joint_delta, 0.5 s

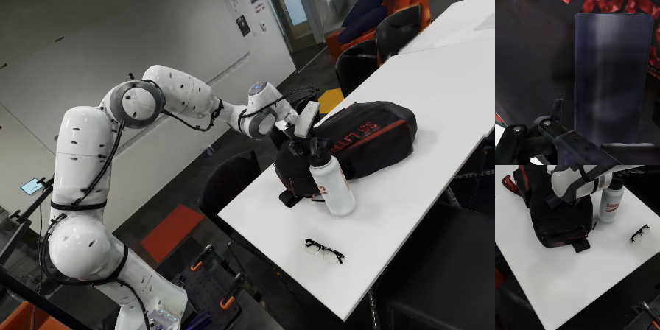R joints 5 44 -2 -99 15 163 -105, 748 32 158, 34 7 -94, -94 -6 -34, 83. Camera 156 -692 681, 36 82 -44, 68 -56 -48

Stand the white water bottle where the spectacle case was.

R506470492478496488502501
